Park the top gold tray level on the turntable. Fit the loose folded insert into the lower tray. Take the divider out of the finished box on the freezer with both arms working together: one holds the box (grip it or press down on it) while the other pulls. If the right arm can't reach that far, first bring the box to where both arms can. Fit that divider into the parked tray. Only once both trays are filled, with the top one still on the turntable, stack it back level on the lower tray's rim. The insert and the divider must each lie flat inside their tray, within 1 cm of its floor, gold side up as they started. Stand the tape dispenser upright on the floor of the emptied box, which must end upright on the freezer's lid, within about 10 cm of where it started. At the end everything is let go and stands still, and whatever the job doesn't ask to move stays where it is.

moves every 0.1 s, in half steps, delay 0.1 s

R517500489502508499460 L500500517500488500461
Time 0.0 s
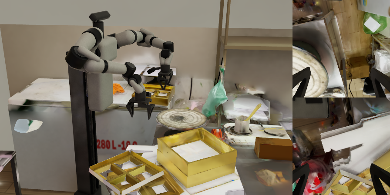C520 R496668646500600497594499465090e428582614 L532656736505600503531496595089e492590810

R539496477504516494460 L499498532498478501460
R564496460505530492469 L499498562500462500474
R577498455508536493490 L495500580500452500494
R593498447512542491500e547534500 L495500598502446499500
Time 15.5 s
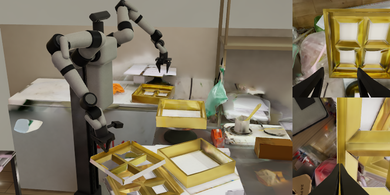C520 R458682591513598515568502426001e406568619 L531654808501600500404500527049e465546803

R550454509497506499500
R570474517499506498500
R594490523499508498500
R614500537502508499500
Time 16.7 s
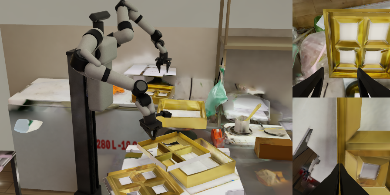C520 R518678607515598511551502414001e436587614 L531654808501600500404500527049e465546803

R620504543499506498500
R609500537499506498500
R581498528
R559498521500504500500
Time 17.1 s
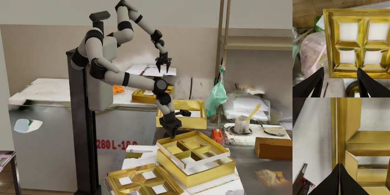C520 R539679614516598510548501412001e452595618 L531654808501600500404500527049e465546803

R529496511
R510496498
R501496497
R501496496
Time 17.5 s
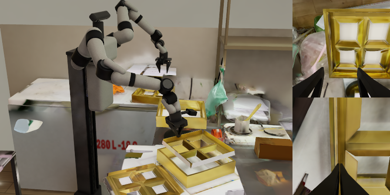C520 R542679615516598511547502412001e457597621 L531654808501600500404500527049e465546803

R500496494
R501496496
R501496497
hold
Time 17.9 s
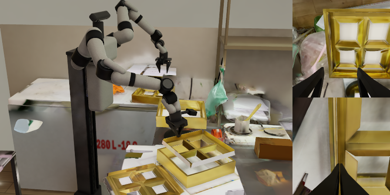C520 R542679615516598510546502411001e457597621 L531654808501600500404500527049e465546803

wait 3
R499492504511500500500
R497482510520500501500
R498482511523502500500
R496486508523502500500
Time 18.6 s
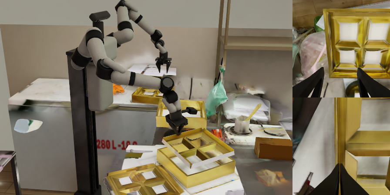C520 R542676617515597520546511412001e457596621 L531654808501600500404500527049e465546803

R495512504515502501500
R496532499506502500500
R495534493
R491528486
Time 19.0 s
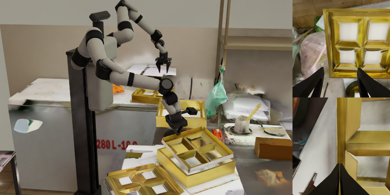C520 R541679616515595526545517412001e457597620 L531654808501600500404500527049e465546803

R495522487499498503500
R500522494496498508500
R503532501497498510500
R506536511498496507500
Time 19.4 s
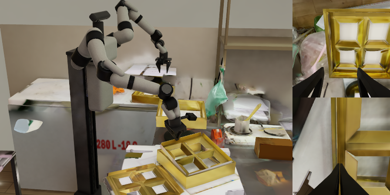C520 R541683612512596524544516412001e459599622 L531654808501600500404500527049e465546803

R504540511496498501500
R500542511493498498500
R497542510490498495500
R502534510489498493500
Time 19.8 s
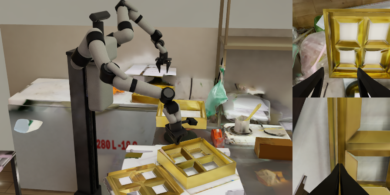C520 R541690613511597519545512411001e461602623 L531654808501600500404500527049e465546803

R501522508494498496500
R498514505
R498506505
R499504504
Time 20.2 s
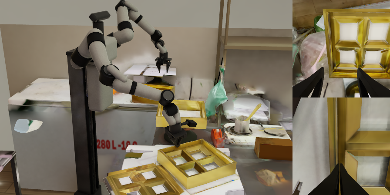C520 R541692614513598517546509411001e460604623 L531654808501600500404500527049e465546803

R499504504
R499504504
R501504504
R501502504
hold
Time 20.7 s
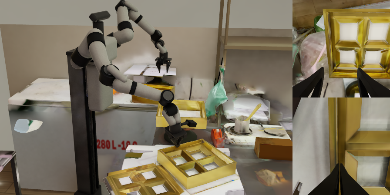C520 R541692614513598517546509412001e460604623 L531654808501600500404500527049e465546803

hold
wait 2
R501496497500500500514
R502492495500500500509
R501474496500502500506
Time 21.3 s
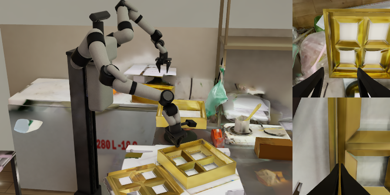C520 R541692614513598517546509412010e460604623 L531654808501600500404500527049e465546803

R501456497
R499424492492502496500
R494404483485502495500
R492398477483502494500
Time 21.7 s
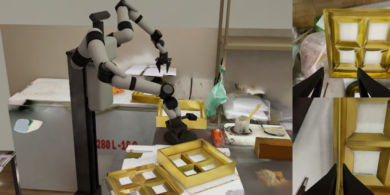C520 R542680616516598513547505412009e457598621 L531654808501600500404500527049e465546803

R492404477485504493500
R491430482487504494500
R493452486490502497500
R494476489
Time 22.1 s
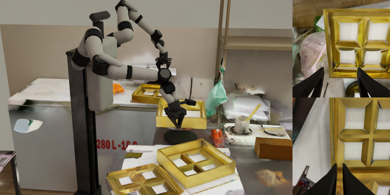C520 R542665613521598505546495411009e453590618 L531654808501600500404500527049e465546803

R493494494
R494500496
R495500498
R494500496
R494500496
R497500497
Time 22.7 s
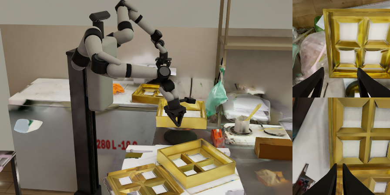C520 R541664612520598504546494411009e452589618 L531654808501600500404500527049e465546803

hold
hold
hold
R486494520502492499492 L500500500500500500469
R474488539506482498492 L500500500500500500469
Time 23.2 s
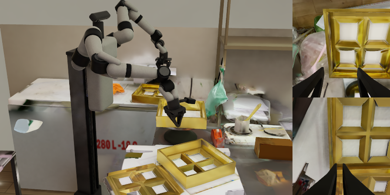C520 R540664614520598505547495412000e450588617 L531654808501600500404500527037e465546803

R455478568509470497500 L500500500500500500481
R442470581511462494500
R432464599512454493500
R428464601513454495500
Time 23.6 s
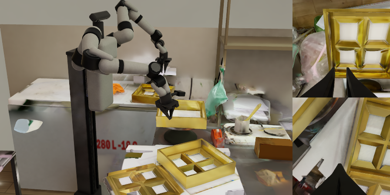C520 R529659631520596517568498427000e440582615 L531654808501600500404500527017e465546803

R429466603513456495500
R434468605512456493500
R437476613514460493500
R441482613514464493500
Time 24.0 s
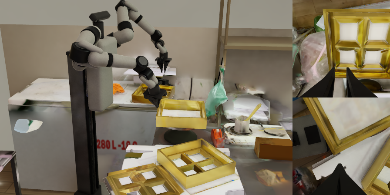C520 R514653654516593533587502451000e430576615 L531654808501600500404500527017e465546803

R450490619516468490500
R457496620516472490500
R464504624517478489500
R468512629518484491500
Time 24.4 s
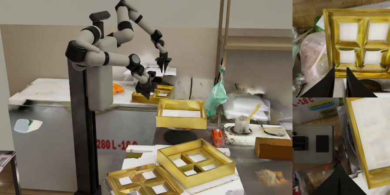C520 R504652677513588546595502468000e429576615 L531654808501600500404500527017e465546803

R474516639522488490500e553532504
R478520642523490492500e567540509
R488520636523494492500
R497520637522496490500
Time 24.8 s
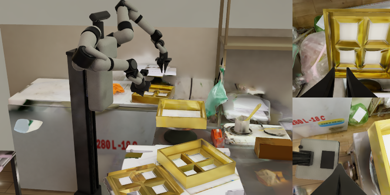C520 R500656704516579559597500474000e439586616 L531654808501600500404500527017e465546803

R483530640524498496500
R479532642526498497500e581598541
R484530642526498495500e577600553 L507522506499500496500
R488526641523498494500 L516544515497500492500
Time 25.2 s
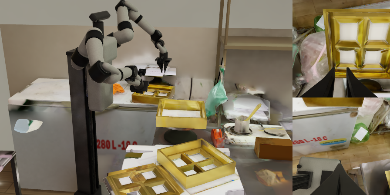C520 R496664730518569570597501475000e453605623 L532655808501600500404501527017e467548804

R487526645523498494500 L529582526495498485500
R486530643523498492500 L533606531494498483500
R492534641523500492500 L532614529494498483500
R495532643521500494500e509614605 L531608527494498483500
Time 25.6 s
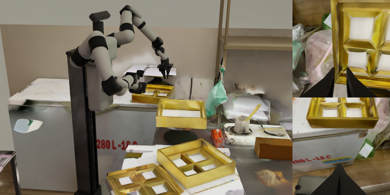C520 R494671756520559578597501475000e462626639 L539672815513599497404514525017e474558808

R497534642519500495500e496608610 L525582521495500487500
R495534643519498495500 L516560513497500491500
R497532627518498496500 L510528503
R496524617518498496500 L508506499
